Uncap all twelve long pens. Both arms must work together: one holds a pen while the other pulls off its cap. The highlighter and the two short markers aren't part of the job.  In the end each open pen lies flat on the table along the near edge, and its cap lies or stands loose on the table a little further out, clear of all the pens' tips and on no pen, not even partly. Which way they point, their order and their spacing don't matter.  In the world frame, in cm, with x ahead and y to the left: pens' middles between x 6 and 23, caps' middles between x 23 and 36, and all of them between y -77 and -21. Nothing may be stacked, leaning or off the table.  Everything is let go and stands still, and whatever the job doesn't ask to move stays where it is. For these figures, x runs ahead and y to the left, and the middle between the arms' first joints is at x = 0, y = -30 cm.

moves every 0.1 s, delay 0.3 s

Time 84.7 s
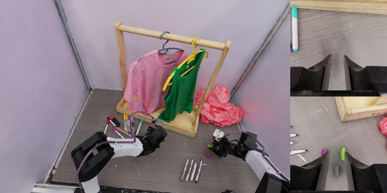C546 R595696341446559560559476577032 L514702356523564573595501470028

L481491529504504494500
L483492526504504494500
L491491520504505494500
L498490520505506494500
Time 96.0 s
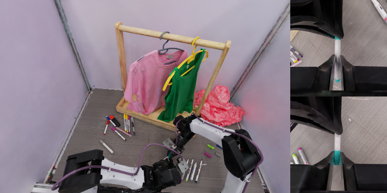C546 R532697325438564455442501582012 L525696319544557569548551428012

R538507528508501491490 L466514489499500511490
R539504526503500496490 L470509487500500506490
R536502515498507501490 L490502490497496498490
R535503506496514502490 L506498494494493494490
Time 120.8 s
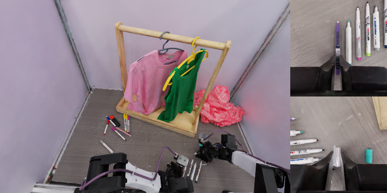C546 R576710334436563543558504582014 L539708309539563567587499450009

R507502511503503496490 L503508503498500502492
R507501511503503496490 L504506503
R507501510503503496490 L504505503
R507501510503503496490 L504504502
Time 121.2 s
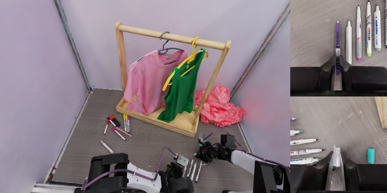C546 R576711334435564542558506581014 L539710309538564567587499451009

R507501509503503496490 L504502502
R507501509503503496490 L504502503
R507501508503503496490 L505502502
R505501506503502497490 L505500501
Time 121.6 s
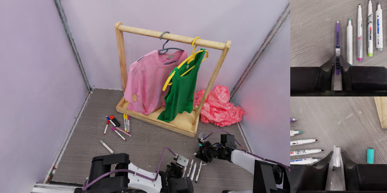C546 R576711334435564542559506581014 L539711309538564567587500451009

R503501504502501498490 L505499499
L502498498
hold
R498501497
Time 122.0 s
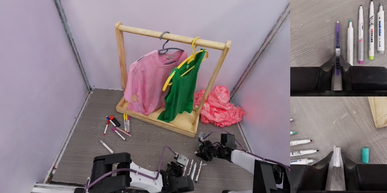C546 R578712337439565545560502580014 L540711310537565567587500451009

R498501497
R498501497
R498501497
R498501497
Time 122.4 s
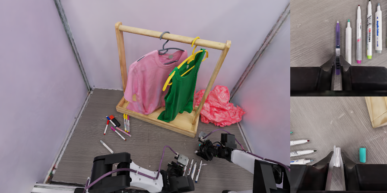C546 R578712337440565546561500579014 L540711310538565566587499451009

R498500497
R498501497
R498500497
R498501497499500501514 L501499500501500499514
R498501497499500501511 L501499500501500499508
R499500497499500500510 L501499500501500499507
R501501499
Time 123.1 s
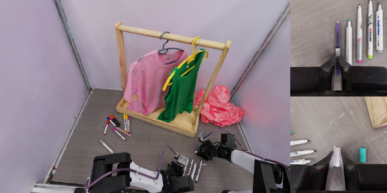C546 R578712337439565546561501579014 L540711310537565566587500451009

hold
hold
hold
R502491503504501498500 L502489501501499497500
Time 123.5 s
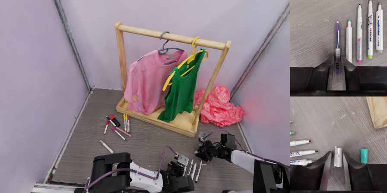C546 R578712337438564546560501580025 L540711310537565566587499451017

R503482507508501497500 L504479501501499494500
R504467511514501496500 L506463502501499490500
R504454518520500496500 L508448502501499486500
R504457517519500496507 L501448514501494487511
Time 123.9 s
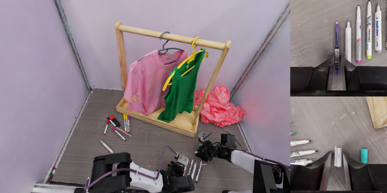C546 R578711337439564546561501580025 L540711310538565566587499451017

R502466513516500497507 L492457526501489491511
R501477510510500498506 L487474528501488497509
R501486507507500499500 L479487535500484500500
R501490507505500500500 L475491536499483501500
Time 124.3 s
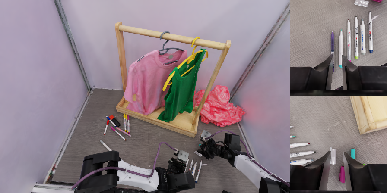C546 R579701340441559556561486578029 L543698311545559567587488452023

R501492506504500500500 L472491537499482501500
R500492506504500500500 L470489539499480500500
R500492506504500500500 L469489539500480499500
R500492506504500500500 L469490536500480499500
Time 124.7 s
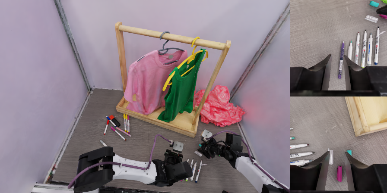C546 R579699340442557558560483578032 L538695321536559572592488463027

R501492506504500500500 L466492535500480499500
R501492506504500500500 L464493534500480499500
R500493506503499500500 L465492532500480499500
R500495505 L463493531500480499500
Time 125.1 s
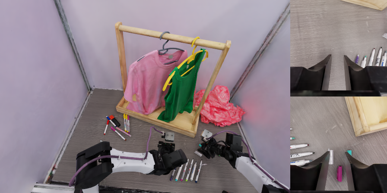C546 R579699340442557558561483578032 L529695333522560577598489481027

R500496504 L462494530500479499500
R500496503 L463494528500480499500
R500496503 L461494527501480499500
R500496503 L459495526501480499500
